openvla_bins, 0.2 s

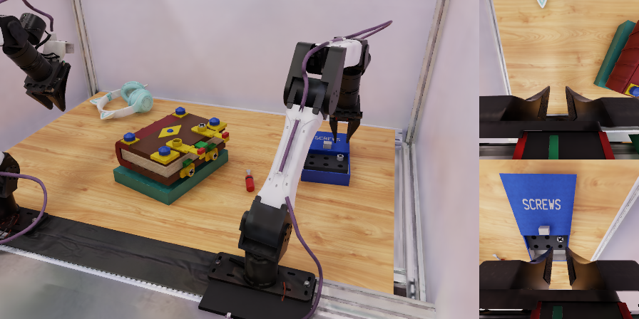R 275 -61 1129, 7 69 72, 98 8 -17, 27. L -478 -145 1095, 18 42 89, 95 16 -27, 35. Camera 623, 0 -86 -52

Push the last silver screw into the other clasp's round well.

128 130 128 128 128 128 75 128 128 128 128 128 128 101
